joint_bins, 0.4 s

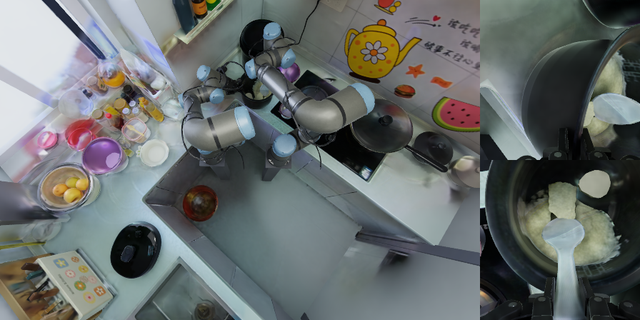R joints -59 -82 -115 -72 84 -102, 442 -132 214, 7 -6 -100, 73 68 1, 26. L joints -68 -73 -143 -56 51 1, 382 37 141, 24 -60 -77, 29 -71 64, 14. Camera -352 -19 1207, 26 4 -97, 4 -100 -3

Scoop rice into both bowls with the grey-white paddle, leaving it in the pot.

112 115 138 124 155 96 0 128 128 128 128 128 128 0
